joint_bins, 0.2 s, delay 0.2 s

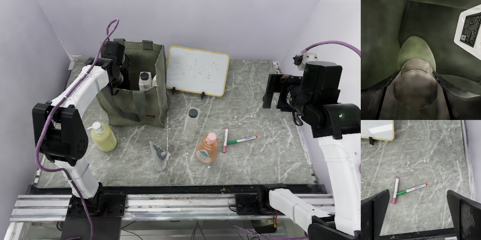R joints 6 59 79 -56 8 5, 272 -302 327, 81 -7 -58, -8 -100 2, 88. L joints -10 105 90 -46 -12 -11, 422 254 154, 50 11 -86, 8 -99 -8, 45. Camera -126 34 852, 51 -4 -86, -1 -100 4

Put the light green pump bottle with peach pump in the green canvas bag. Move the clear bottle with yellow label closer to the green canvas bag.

126 126 126 130 126 126 247 129 126 126 130 130 128 0
